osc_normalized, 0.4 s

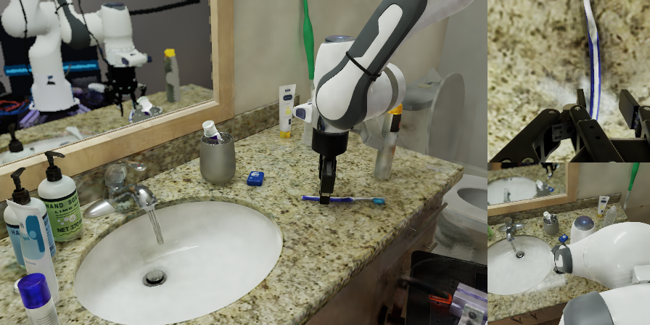R 392 -224 21, 0 0 -100, -25 97 0, 39. Camera 246 626 527, 33 -83 -45, -93 -37 0

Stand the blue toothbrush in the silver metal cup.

[-0.241, -0.105, 0.158, 0.107, -0.402, -0.060, 0.10]
